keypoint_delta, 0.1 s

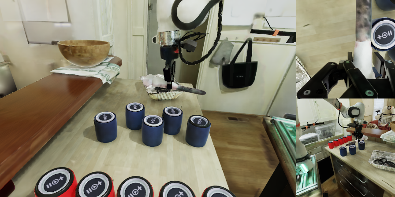R 107 257 642, 13 99 -3, -30 1 -95, 36. Camera 440, 2 45 89, 100 -4 0

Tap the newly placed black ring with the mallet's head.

R469506529487501464510500532
